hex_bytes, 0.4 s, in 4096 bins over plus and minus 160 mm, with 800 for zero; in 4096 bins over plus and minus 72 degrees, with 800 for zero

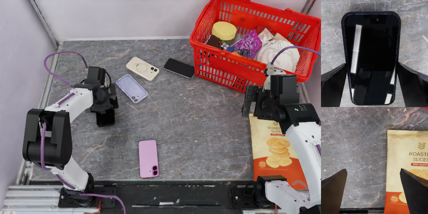R 301 774 419, -2 77 64, 99 9 -8, 83. L -262 909 513, -9 89 45, 98 1 17, 75. Camera 957, -3 87 49, 100 3 0

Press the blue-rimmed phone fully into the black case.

8008008008008008000007FE7FC8067FC7FD8004C3
